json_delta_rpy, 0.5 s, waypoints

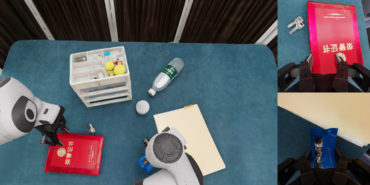R 289 -101 73, 0 0 -100, -78 -63 0, 49. L 367 273 52, -32 -27 -91, -94 18 28, 45. Camera 246 -29 857, 36 -1 -93, -1 -100 1

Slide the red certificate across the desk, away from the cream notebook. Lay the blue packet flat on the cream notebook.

{"right": {"position": {"x": 31.8, "y": -129.7, "z": -1.7}, "rotation": {"roll": 0.1, "pitch": 0.2, "yaw": -0.1}, "grip": 0.57}, "left": {"position": {"x": 2.3, "y": -4.2, "z": 2.9}, "rotation": {"roll": -2.1, "pitch": 1.1, "yaw": -1.6}, "grip": 0.53}}
